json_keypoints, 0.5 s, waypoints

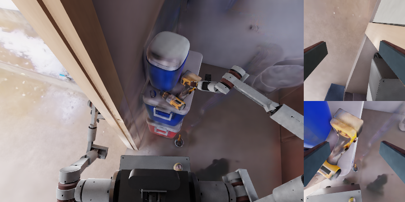R 514 -249 996, 57 -6 -82, -11 -99 -1, 77. L 460 413 530, -3 2 -100, 1 -100 -2, 78. Camera 41 -2 1716, 46 3 -89, 2 -100 -2
{"right": {"points": [444.9, -242.3, 1093.7, 519.1, -201.2, 996.0, 508.6, -297.4, 995.5]}, "left": {"points": [464.2, 410.8, 650.2, 461.0, 363.7, 529.4, 459.5, 461.9, 531.1]}}

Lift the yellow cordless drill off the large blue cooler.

{"right": {"points": [502.3, -214.2, 1052.0, 546.9, -176.8, 936.1, 496.6, -261.0, 931.2]}, "left": {"points": [464.2, 410.6, 650.2, 460.9, 363.6, 529.4, 459.5, 461.8, 531.1]}}
